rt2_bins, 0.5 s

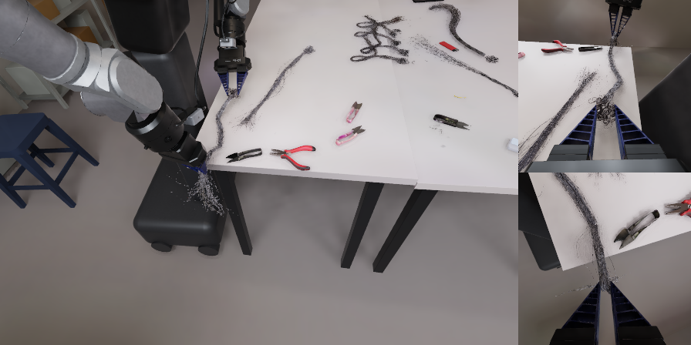R 111 -342 28, 18 29 -94, 94 -32 8, 19. L 135 -16 39, 6 -85 -53, -100 -7 0, 33. Camera 365 -774 552, -15 63 -76, 99 12 -10

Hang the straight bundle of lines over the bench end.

0 125 128 98 130 125 128 220 127 123 122 128 128 128 186
